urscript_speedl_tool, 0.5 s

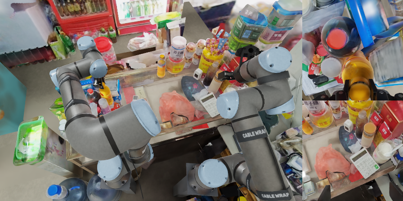R 374 634 504, 4 89 46, 100 0 -9, 88. L -281 833 617, 1 100 0, 13 0 99, 33. Camera 1097, 1 85 52, 100 -1 0

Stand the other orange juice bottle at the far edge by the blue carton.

speedl(in_tool([0.000, 0.000, 0.000, 0.00, 0.00, 0.00]), a=5) # right
rq_move(0) # right
speedl(in_tool([0.003, 0.011, -0.165, 0.01, 0.01, -0.13]), a=5) # left
rq_move(255) # left
